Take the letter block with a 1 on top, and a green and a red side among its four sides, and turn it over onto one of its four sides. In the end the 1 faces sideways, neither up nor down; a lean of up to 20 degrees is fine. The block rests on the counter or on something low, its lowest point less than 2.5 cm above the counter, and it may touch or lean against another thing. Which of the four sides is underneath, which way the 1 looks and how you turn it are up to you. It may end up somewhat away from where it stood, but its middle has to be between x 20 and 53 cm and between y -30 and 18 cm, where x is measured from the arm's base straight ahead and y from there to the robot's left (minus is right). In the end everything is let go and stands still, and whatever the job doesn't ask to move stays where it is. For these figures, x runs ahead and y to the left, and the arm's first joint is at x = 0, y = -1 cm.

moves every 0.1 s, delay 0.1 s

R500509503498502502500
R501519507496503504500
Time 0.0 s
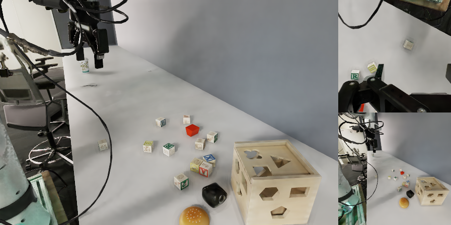C526 R443542405486599504424487563087e364487325

R503532513493505507500
R505541519491507509500
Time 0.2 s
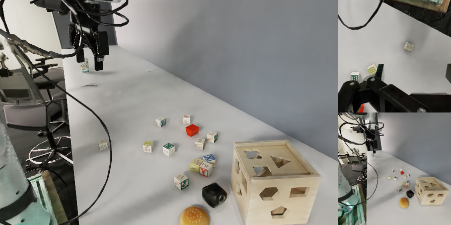C526 R443545405483599501425487565087e365486327

R505538520491507508500
R506539523491508508491
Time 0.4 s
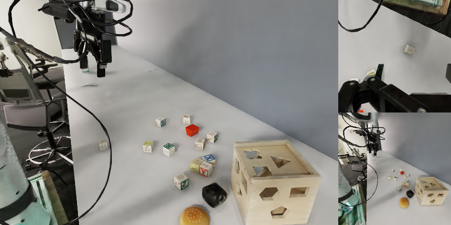C526 R443552407479598497427486567087e369483330

R506539524490508509491
R507541525490509509494
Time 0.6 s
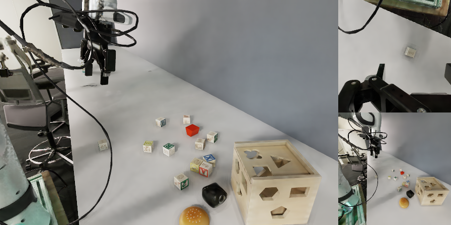C526 R444557410475597493430487570077e373481335

R508543526490509510495
R509543528489509510495
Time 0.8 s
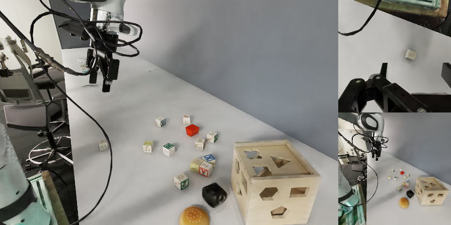C526 R444563412472595490432487572078e377480339

R510542529489509510495
R510528524492507507500
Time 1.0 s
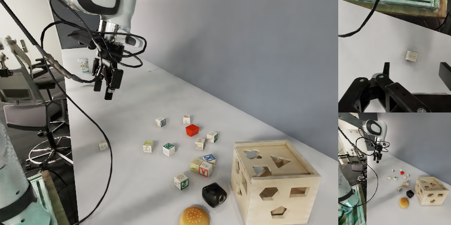C526 R444569414467593487436488576072e383478344

R510528524492507508500
R509530524491508508500
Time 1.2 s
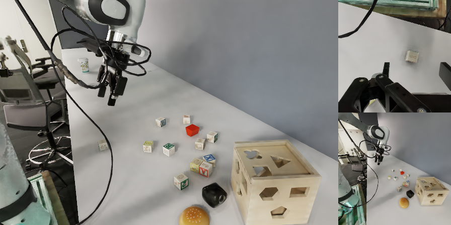C526 R445576417462591483439489578072e390477351

R509535525490509509500
R507541525488510510495
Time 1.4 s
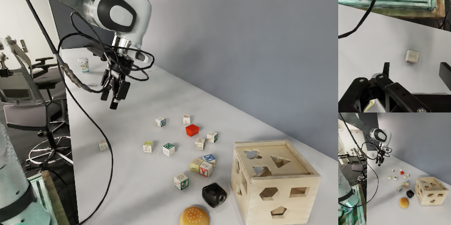C526 R446581419458588480442490581072e395477356

R506544525488510511495
R506542523488510511500
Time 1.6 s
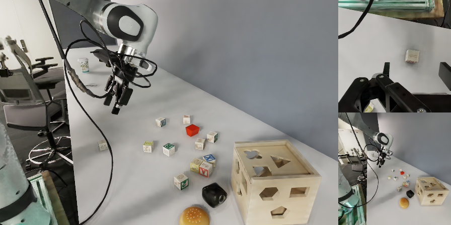C526 R446587422452585477446492584067e401478362

R506530520491508508500
R505525516492507507500
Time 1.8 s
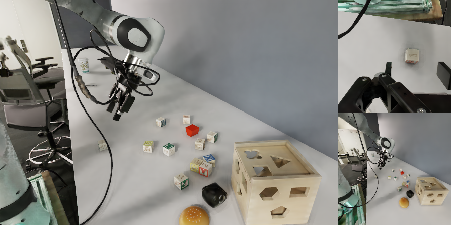C526 R446594423447581474449494586067e407480368

R503519514493507506500
R501515511494507506500
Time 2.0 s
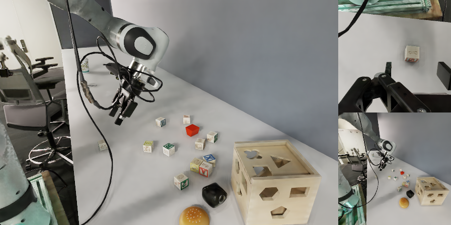C526 R446598425445579473451496587067e411482372

R500513509494506506500
R500510508495505505500
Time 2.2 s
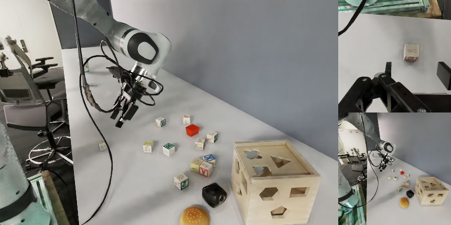C526 R446600425443577472452496588067e414483373

R499507506495505505500
R499505505495505505500
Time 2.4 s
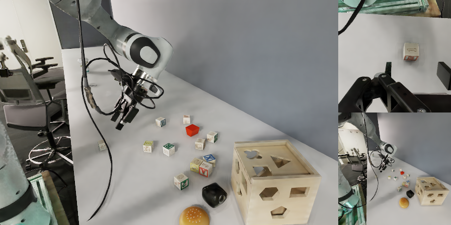C526 R445603426441576472454498589067e416484376

R498503505495505505500
R498503504495505505500
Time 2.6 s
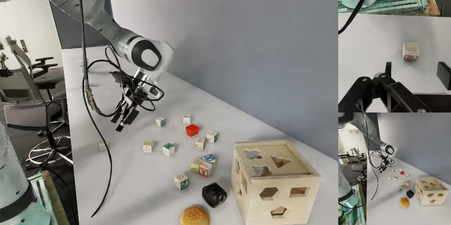C526 R445604426440574471455498589067e417485377

R498502504496504505500
R499500503496504504500
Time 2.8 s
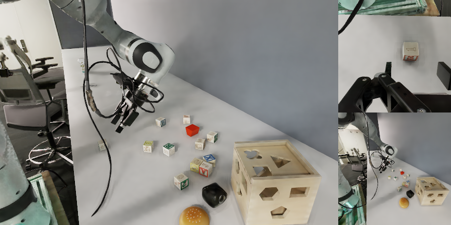C526 R445605426439573471456499590067e418485378

R500497503497503503500
R501495503498503503500
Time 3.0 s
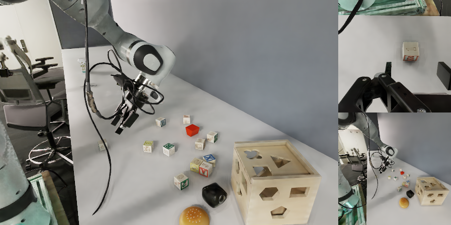C526 R444606426438572471457500590067e419486378

R501493504498502502500
R501493504498502502500
